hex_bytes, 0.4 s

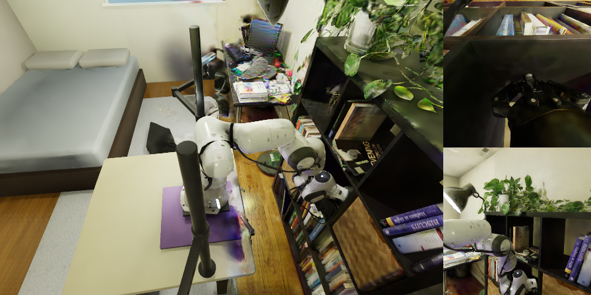R 672 1140 642, 53 84 6, -10 0 99, 20. Camera 1156, 0 72 69, 100 0 0

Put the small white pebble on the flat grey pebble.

940817489932928970FF7
